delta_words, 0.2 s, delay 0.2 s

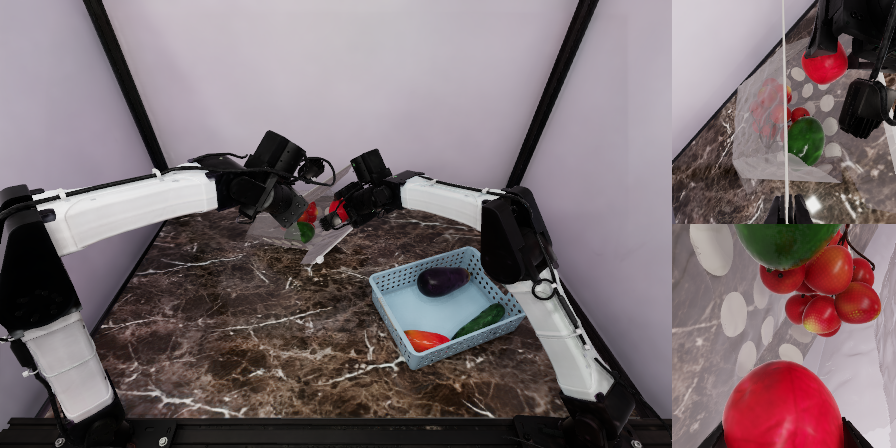R 15 537 699, -46 67 58, -49 -74 46, 62. L -102 421 572, 14 66 74, 71 45 -54, 1. Camera 658, -1 64 77, 100 1 0

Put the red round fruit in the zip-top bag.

R left 14 up 14 away 3 tipaway 2 ccw 1 tipleft 2 open 15 L left 2 away 1 tipaway 0 close 1
